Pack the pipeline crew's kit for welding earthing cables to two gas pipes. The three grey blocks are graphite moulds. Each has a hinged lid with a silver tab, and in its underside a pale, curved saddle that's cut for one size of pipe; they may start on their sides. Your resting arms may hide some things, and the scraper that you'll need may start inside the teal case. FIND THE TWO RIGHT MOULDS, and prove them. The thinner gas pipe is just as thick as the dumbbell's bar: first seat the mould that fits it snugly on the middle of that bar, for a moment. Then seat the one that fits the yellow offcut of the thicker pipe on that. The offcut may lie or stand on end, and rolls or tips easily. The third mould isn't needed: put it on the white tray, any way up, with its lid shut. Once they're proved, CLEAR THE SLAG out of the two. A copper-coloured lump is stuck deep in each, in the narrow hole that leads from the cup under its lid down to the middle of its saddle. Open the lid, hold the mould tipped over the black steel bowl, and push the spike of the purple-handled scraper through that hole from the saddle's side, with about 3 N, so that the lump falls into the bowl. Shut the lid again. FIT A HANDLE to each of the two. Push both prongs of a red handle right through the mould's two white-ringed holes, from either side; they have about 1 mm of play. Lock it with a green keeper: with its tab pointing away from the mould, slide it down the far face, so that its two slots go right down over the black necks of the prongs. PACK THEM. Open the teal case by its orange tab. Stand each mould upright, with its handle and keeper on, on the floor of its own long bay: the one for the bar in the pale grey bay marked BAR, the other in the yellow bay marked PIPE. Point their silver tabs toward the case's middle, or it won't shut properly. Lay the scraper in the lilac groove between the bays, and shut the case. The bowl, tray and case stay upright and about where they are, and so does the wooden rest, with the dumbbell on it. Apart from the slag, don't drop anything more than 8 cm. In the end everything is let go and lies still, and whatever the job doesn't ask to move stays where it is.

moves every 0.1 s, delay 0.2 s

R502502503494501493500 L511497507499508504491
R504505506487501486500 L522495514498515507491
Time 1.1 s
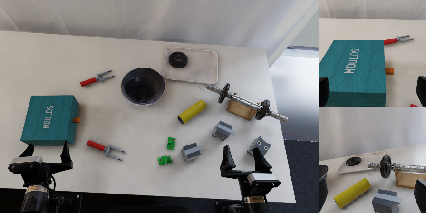C565 R575668295494509599598519504100 L423677298488529595599506510100

R506508510478500476493 L534491525498523514479
R509510513473498469493 L541486533499528519483
R509513515470493468492 L538488539500526523476
R509515517468490468495 L533493541501523526483
R508516515470487473493 L523504539500520528476
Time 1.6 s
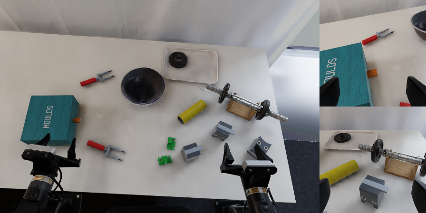C565 R577671297497535594600497504093 L433677305507535593597521485072

R505512512478487482495 L515505527501511523483
R502514514477484485500 L512506523501508520492
R499509511484488491500 L506508518500502518500
R501513514481483491495 L501518519497501526493
R502518517476478490495 L495526521495501535493
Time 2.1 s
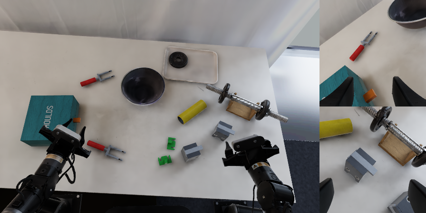C565 R580676302499566575593473525086 L441679316517540590579548463044

R501524522473468492500 L492530518494503540500
R501527524473465496500 L491530515494504541500
R501530524477461502500 L489528509493504541500
R500532524480460507500 L488526506492504540500
R500527519486465510500 L486522502491504540500
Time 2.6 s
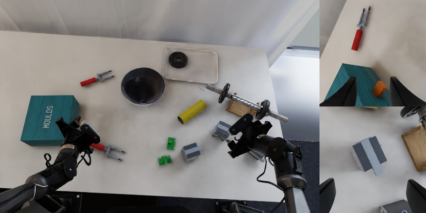C565 R581686311485590541571481568081 L440693322498552585542578454037

R500523515491471512500 L486520499491504539500
R499513507495483509500 L488515498493504532500
R498506502498491505500 L490510498494503526500
R498501500499497503500 L495504500497502515500
L498501501499501507500
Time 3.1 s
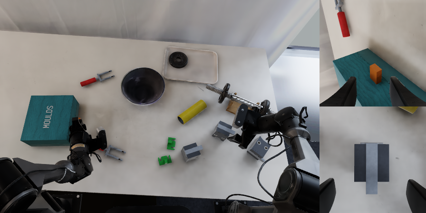C565 R582696319464592515540501592081 L434702322476554580495582443037

hold
hold
hold
hold
hold
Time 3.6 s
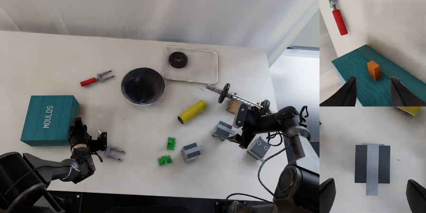C565 R582696319462591514538502592081 L433703322472553580487580442037

hold
hold
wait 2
R496509502 L497506509501500500500
R493517504500501499500 L493512518502500501500
R490525506 L492514523503500501500
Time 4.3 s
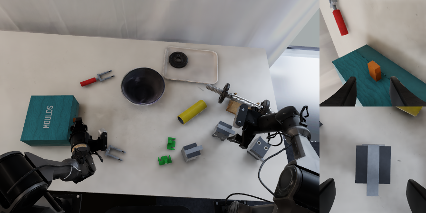C565 R582696319461591514538502592081 L433703323472553580486580442037

R488529506 L492513524503501500500
R488527505 L492511522
R490523504 L492511520
R491520503 L494501516503500494500
R491519502 L496491511504499488500
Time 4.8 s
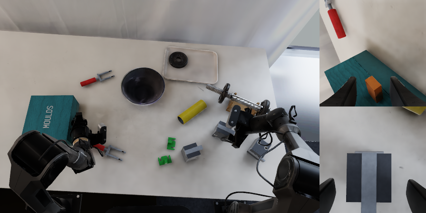C565 R579705321461591514540503592081 L430709331471551581485581444037

R494513500 L496476505508497479500
R496508499 L497465501510496472500
R498504498 L494458498514495472500
R497504498 L491456498518495475500
R497503498500499499460 L487456497520494478500
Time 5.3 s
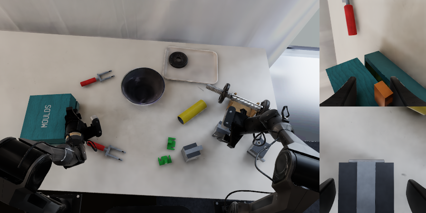C565 R577710323462591515540502592081 L428703335479550584508586450037

R498503497500499499460 L485456497521493479500
R498503498500500499460 L480456497519488476500
R499501499500500499460 L475457496517484473500
R500501499500500499460 L472459495516482472500
R499501498500500499460 L470462495516482473500
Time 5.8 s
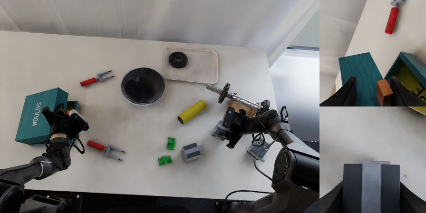C565 R576710322462591514539502592048 L422687334483537591542587473037

L468465495518481478500
L465466494519481482500
L462467494518482483500
L458467494517482482500
L457472494514484481500
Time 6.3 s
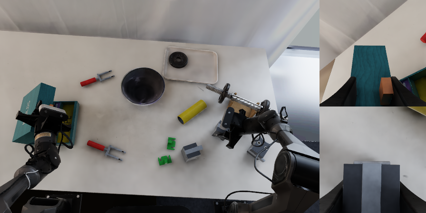C565 R576710322463591515539501592048 L410675333470527591572570503037

L459477495512486480500
L459482495510487480500
L458485495508486480500
L458489494510486480500
L457492494512486480500
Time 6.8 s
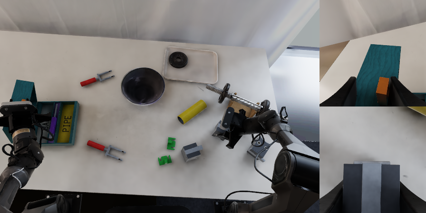C565 R576710322463591515539501592048 L394668332456523587583547529037

L456497495515485480500
L456500495515484480500
L462502495514484482500
L467502495512485484500
L479500497507490491500
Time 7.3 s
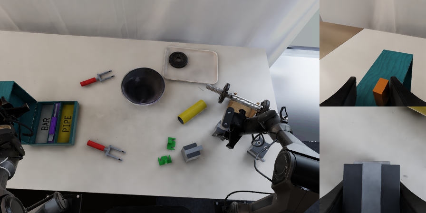C565 R576710322463591515539501592048 L375666330445526579583513554037

L487498497504494496500
L493497498502497499500
L495498498
L496497498
L496497497
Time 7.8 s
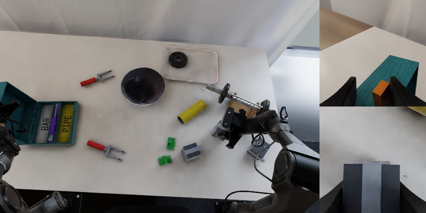C565 R576710322463591515539501592048 L369667330440527575578500562037

L496497498
L497498498
L499498499
hold
hold
hold
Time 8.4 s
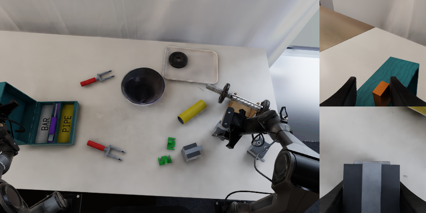C565 R576710322463591515539501592048 L368667330439527575577499563037

R500489499 L509496495499502502500
R500476500 L517493490498504504500
R509462505497511497490 L526481478500504505494
R517451512496523495490 L533474469501503505494
R525455519497534493490 L531476481500507509491
R529463521498539492490 L526483496498511512493
R531470522499542493490 L530516509490519510500
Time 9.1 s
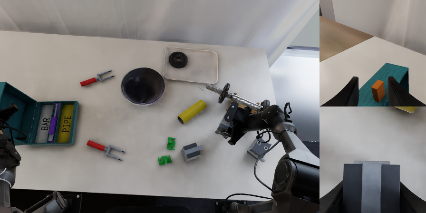C565 R579702323468594516553504585048 L374657322439519577578501562030

R532473524501543494490 L537542514483524508500
R532474526504544495490 L545561512480527502500
R532474529507544495490 L548569508478527498500
R532475531509544497490 L549570502479526492500
R532476532510544498490 L549570497479524490500
